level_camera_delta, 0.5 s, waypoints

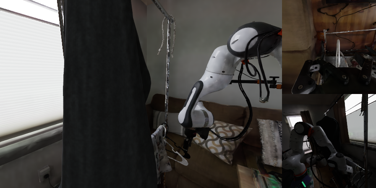R 310 507 688, -6 100 5, -61 0 -79, 83. Camera 806, 0 17 98, 100 1 0

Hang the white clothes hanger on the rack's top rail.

R495601492499499500452
